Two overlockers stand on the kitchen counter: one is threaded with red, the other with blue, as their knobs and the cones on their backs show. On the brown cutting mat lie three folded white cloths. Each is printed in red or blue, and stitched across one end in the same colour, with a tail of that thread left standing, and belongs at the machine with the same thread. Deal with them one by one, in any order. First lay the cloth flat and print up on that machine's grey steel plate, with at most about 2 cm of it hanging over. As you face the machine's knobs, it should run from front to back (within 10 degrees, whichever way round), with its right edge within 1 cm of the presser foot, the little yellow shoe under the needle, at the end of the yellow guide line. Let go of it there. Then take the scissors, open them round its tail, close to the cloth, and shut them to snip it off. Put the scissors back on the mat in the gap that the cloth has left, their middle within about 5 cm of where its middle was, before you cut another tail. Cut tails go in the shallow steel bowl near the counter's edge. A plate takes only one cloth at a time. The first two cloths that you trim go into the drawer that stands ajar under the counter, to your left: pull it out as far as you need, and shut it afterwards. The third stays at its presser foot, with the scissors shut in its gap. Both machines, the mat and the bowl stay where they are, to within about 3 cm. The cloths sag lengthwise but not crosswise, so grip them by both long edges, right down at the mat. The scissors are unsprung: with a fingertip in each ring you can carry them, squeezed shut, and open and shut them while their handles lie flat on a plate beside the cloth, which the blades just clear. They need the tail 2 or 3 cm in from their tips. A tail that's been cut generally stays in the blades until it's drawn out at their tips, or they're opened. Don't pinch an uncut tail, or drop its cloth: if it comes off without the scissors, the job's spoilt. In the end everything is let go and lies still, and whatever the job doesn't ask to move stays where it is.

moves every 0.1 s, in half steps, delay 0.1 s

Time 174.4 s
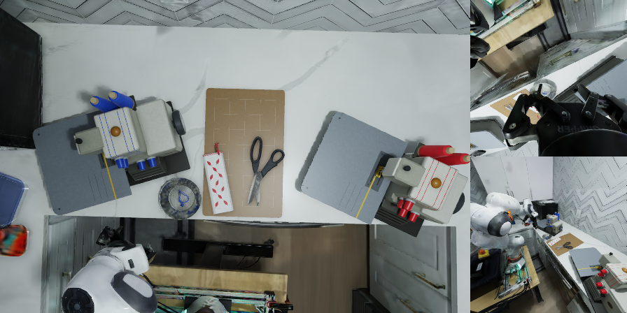C587 R432752207504598518416494554088e516670115

R573478584509608504500e371450460
R574486586509612504500e367452475
R577492586508614505500e363456491
R579500585509616506500e364460509
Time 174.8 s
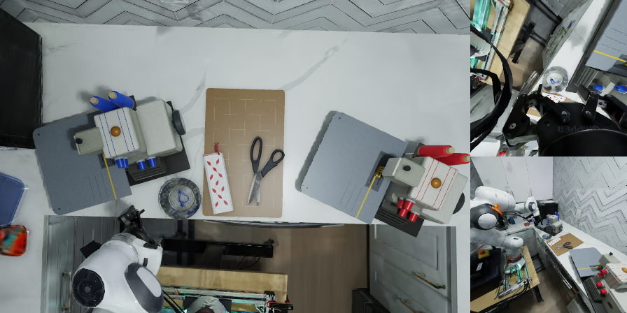C587 R444747216511598517455490589088e503665106

R579508585507616507500e368466526
R579516585505616508500e376470544
R579522583505614508500e388476558
R579528583505612511500e401480571
